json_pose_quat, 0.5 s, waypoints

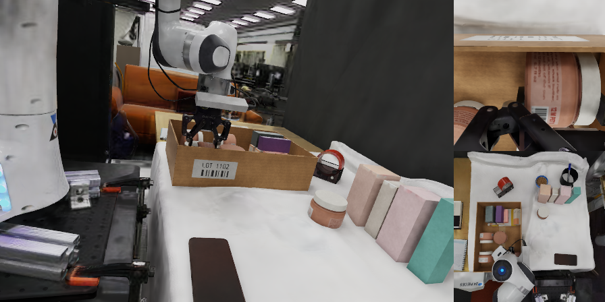R 357 275 96, -2 0 -100, -100 0 2, 70. Camera 183 -450 347, 31 90 -31, 95 -27 19
{"arm": {"position": [0.357, 0.275, 0.096], "rotation": [0.007, 0.708, -0.706, -0.004], "gripper": 0.070}}

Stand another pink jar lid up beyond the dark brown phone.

{"arm": {"position": [0.375, 0.248, 0.230], "rotation": [0.001, 0.644, -0.761, -0.078], "gripper": 0.030}}
